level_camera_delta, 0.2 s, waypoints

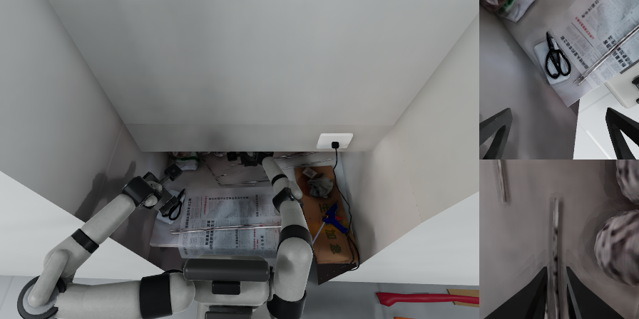R -4 1217 682, -33 93 13, -17 -20 97, 17. L -283 896 377, 1 95 31, 73 21 -66, 89. Camera 1241, -2 87 50, 100 2 0

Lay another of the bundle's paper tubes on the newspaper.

R498503501501500500501
